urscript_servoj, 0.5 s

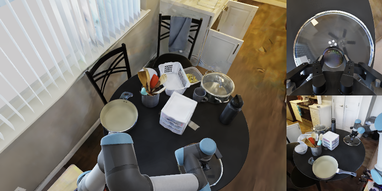R joints -220 -63 100 -135 -89 -5, 577 -305 89, 12 -8 -99, -57 -82 0, 48. Camera 92 -227 1231, 48 34 -81, 58 -82 0
servoj([-3.8403, -1.1041, 1.7455, -2.3525, -1.5554, -0.0855])
rq_move(110)

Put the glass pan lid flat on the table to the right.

servoj([-3.8249, -1.0549, 1.7343, -2.3934, -1.5596, -0.0719])
rq_move(230)
